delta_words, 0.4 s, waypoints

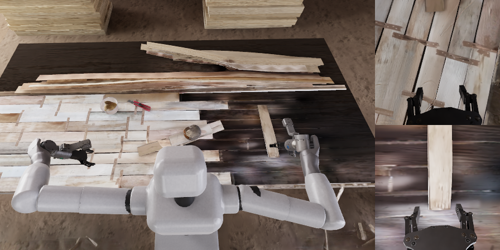R 515 1126 508, -3 93 38, 100 0 6, 71. L -535 1116 430, 47 87 17, 33 0 -94, 71. Camera 1224, 0 87 50, 100 0 0

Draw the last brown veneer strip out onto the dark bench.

R left 90 up 18 away 100 tipaway 5 ccw 18 tipleft 1 open 1 L right 0 open 1
